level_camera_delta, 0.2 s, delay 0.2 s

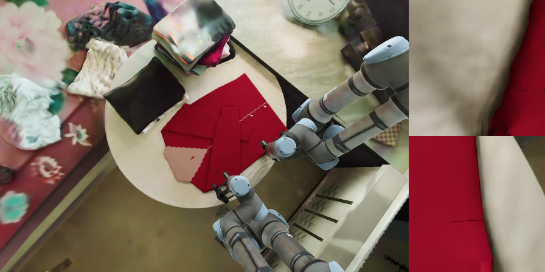R 332 1330 94, 0 100 0, 63 0 -78, 10. L 148 1339 -59, 0 100 0, -62 0 78, 16. Camera 1360, 1 99 13, 100 -1 0

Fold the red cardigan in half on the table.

R494416508496501497490 L490410511495500496484
